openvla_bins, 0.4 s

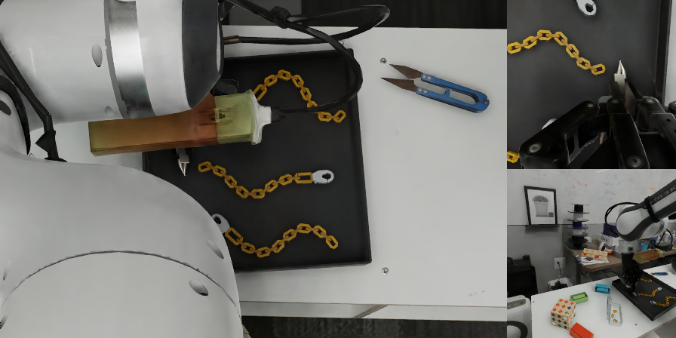R -74 -27 865, 5 50 87, -100 9 0, 12. Camera 858, -2 -22 -98

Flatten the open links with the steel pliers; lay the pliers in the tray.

128 129 127 127 128 128 91
